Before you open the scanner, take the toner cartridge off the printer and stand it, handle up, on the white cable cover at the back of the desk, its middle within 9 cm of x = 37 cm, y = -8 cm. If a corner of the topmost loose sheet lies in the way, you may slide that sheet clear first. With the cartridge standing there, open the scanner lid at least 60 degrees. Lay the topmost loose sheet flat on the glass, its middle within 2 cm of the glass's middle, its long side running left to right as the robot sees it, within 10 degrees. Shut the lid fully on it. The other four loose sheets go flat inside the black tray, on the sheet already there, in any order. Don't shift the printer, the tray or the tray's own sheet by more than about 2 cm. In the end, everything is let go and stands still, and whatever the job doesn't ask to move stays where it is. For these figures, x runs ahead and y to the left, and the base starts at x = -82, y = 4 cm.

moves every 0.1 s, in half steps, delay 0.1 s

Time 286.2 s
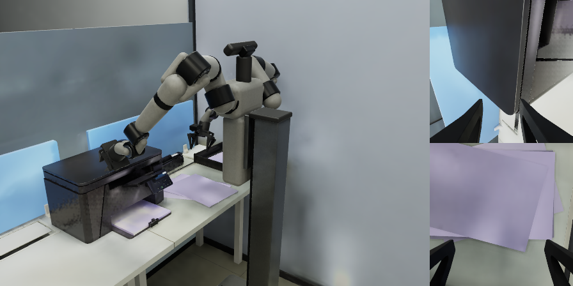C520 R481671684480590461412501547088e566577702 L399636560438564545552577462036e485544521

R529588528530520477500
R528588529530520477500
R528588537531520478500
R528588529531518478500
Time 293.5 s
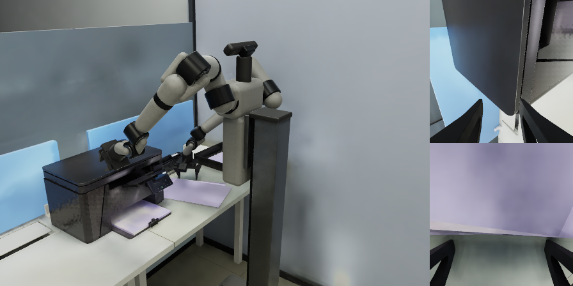C520 R465711689500600500402500519088e534603697 L399636560438564545552577462036e485544521

R502486503
R506468501498502501500
R510454497494502502500
R520438480487500503483
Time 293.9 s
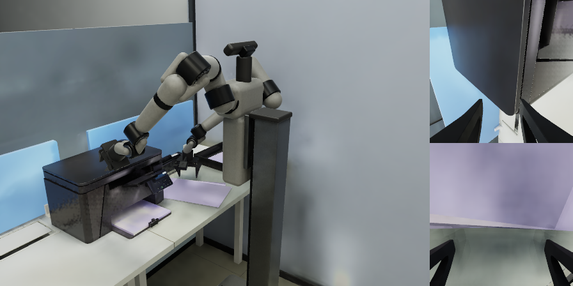C520 R466707688499600499402499519088e536601698 L399636560438564545552577462036e485544521

R530430467481500502483
R539426450476500501472
R545426443474500502483
R544430446475500504475
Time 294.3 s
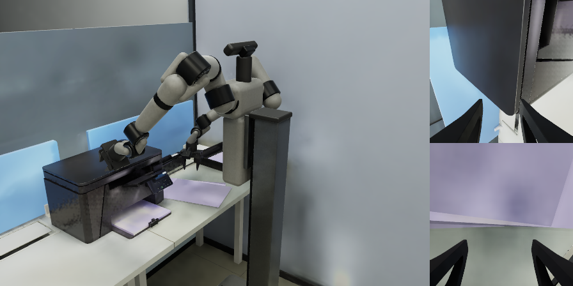C520 R471693680497599486402500520057e545592702 L399636560438564545552577462036e485544521

R539434450476500505485
R524450466482500506486
R516466478488500504495
R504484489494500502500
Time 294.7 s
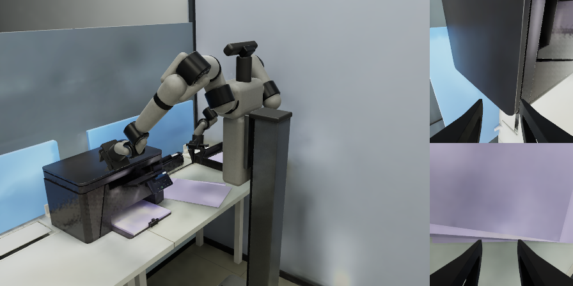C520 R478682671495596471402500520033e553584703 L399636560438564545552577462036e485544521

R501492494
R496494495
R496496495
R496496495
R498496497
